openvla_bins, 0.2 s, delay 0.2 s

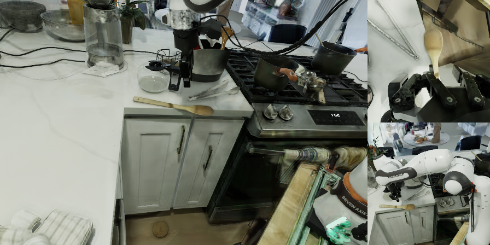R 15 -138 697, 5 81 59, -15 59 -79, 47. Camera 445, 15 -76 -63

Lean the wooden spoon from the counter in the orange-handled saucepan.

125 131 130 127 127 127 133
